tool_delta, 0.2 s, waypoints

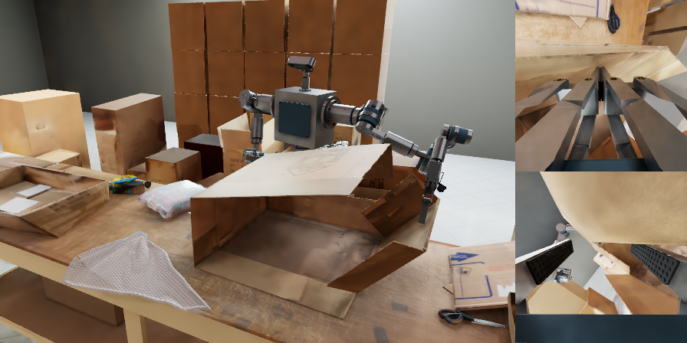R 359 618 1645, 63 -10 -77, -46 76 -46, 92. L 603 651 1275, -33 79 -52, -39 -61 -69, 0. Camera 862, 0 34 94, 100 0 0

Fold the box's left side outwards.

R500501500500500500500 L511496503500500500500
